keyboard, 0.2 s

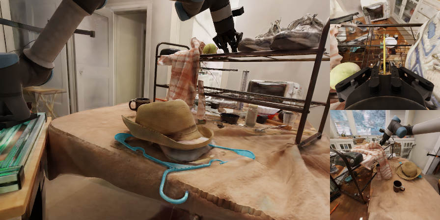R 286 -95 811, 48 80 37, 61 0 -79, 28. Camera 237, 2 22 97, 100 -7 0

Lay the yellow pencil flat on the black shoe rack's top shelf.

> a3 r11 s2
